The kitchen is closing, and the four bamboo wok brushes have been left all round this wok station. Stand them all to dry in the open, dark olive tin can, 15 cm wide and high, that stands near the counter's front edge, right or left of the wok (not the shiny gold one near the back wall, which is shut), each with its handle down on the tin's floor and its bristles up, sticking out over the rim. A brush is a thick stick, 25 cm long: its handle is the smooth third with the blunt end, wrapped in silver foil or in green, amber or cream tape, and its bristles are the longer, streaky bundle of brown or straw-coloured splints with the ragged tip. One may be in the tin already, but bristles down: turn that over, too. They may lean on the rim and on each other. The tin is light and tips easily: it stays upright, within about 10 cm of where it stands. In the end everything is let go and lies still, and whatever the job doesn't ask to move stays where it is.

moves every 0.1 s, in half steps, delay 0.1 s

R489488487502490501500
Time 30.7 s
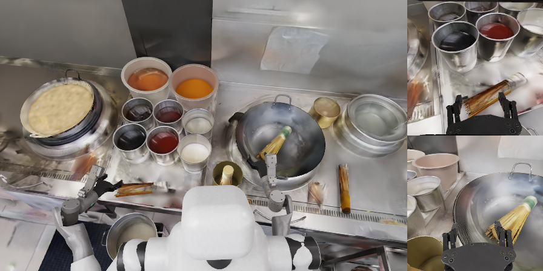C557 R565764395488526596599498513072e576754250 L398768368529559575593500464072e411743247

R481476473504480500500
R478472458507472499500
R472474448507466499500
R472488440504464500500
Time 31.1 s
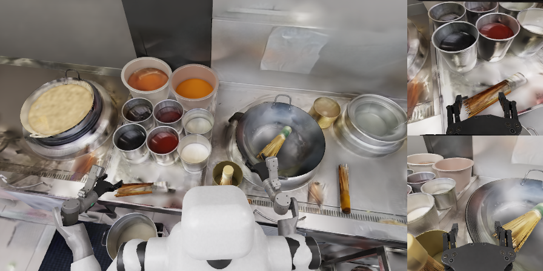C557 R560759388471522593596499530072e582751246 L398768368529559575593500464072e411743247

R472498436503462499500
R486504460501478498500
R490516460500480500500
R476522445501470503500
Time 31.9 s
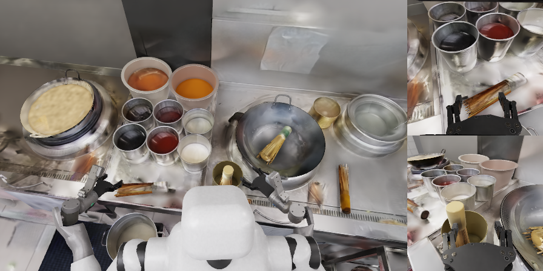C557 R549762368436518574576499566072e594741239 L398768368529559575593500464072e411743247

R492534470496482502500
R490534476497484501500
R492530482497486501500
R493524484499488502500
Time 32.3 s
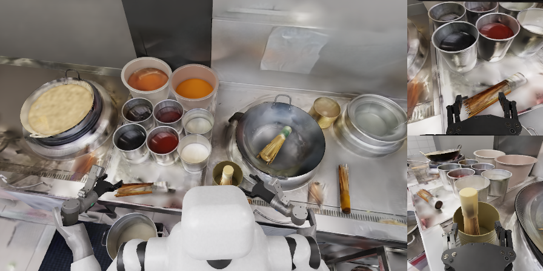C557 R547769362426519565566501575072e598740240 L398768368529559575593500464072e411743247

R494516490499492502500
R491510500
R490506506
R489506507
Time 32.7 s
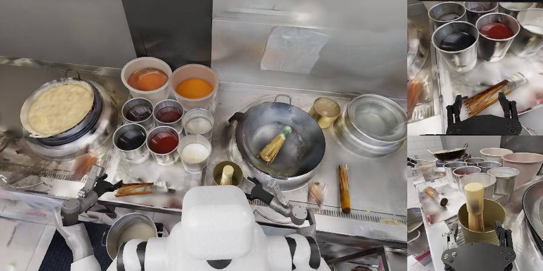C557 R546771360423518561562502578072e599741242 L398768368529559575593500464072e411743247

R489506507
R488506509500498500500
R490506506
R496504502
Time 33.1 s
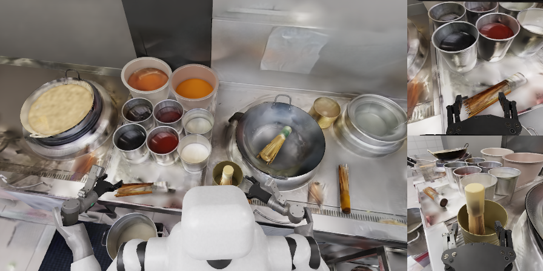C557 R544772362423518561562502578072e598742244 L398768368529559575593500464072e411743247

hold
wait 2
R476506518
R456510533499500502500
R453504535
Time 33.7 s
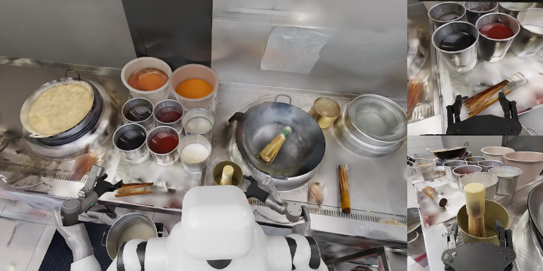C557 R540774364423519561562502578072e597744246 L398768368529559575593500464072e411743247

R463504529499500502500
R475502520
R479504516
R482504515
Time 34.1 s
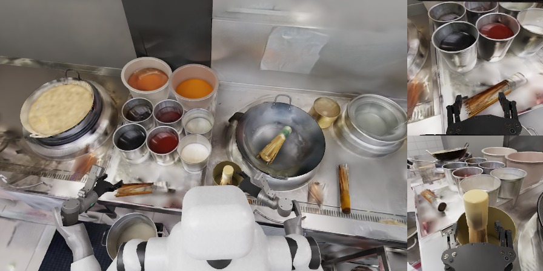C557 R534774369422518560562503579072e595748251 L398768368529559575593500464072e411743247

R483504513
R487504511
R488504509
R488502509
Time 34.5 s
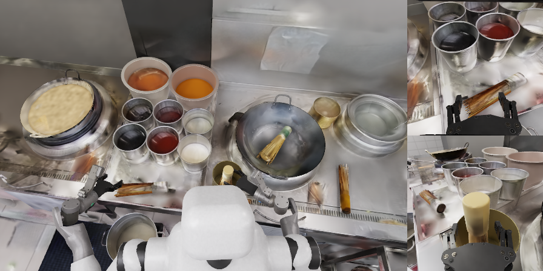C557 R531775372422518560562503579072e593749253 L398768368529559575593500464072e411743247

R488502509
R491502508
R495502504
hold
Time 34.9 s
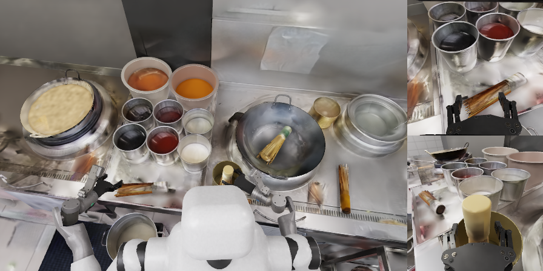C557 R528775373422518560562503579072e592750255 L398768368529559575593500464072e411743247

hold
hold
R500502500499500502460
R500502500499500502460
R500500500500500500460
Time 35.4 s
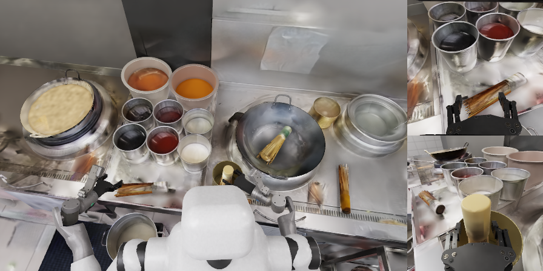C557 R529776373422518560562503578054e592750255 L398768368529559575593500464072e411743247

R500498500500500500460
R498498499500500500460
R500498500500500500460
R499470502 L513502501503502495500
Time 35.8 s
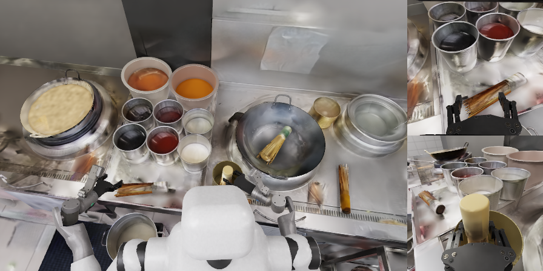C557 R528776373422518560562504578048e592750255 L398768368529559575593500464072e411743247

R499444502 L528504500507504488500
R502426504 L535506499508506486500
R503424502 L532506500508504486500
R503422502 L531506499508504486500
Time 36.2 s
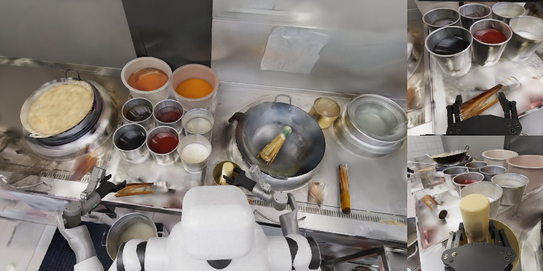C557 R528766373422519560562504579048e594750255 L403769368536553577592495461072e414745246

R503452502 L519506499504502493500e504498493
R503454502 L518504501504502493500e500496491
R503438502 L524504498505504491500
R504418505 L529508498507504488500
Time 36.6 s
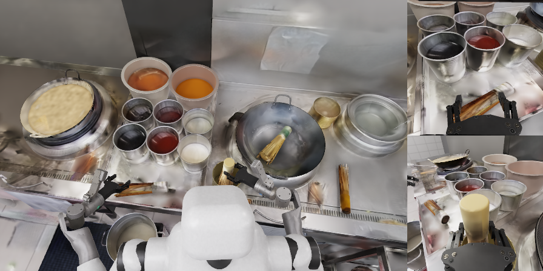C557 R528755373422519560562505578048e595749255 L408769368541547578590491458072e416746245

R504444505 L522506498505504491500
R502444504 L522506498503502490500
R503434502 L526502499506502490500
R502418504 L531506499507504488500e508500493
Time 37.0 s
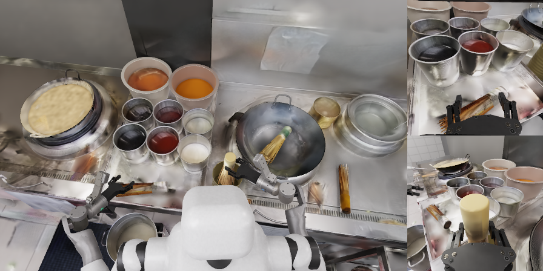C557 R528743373422519560562505578048e597749258 L412770368546541579589486456072e419747244

R502444504 L521504500505504491500e499496493
R501446514501498510490 L523508497504502493500
R501436523496498519490 L531504497507504488500
R502442524499500518490 L531506499505504487500
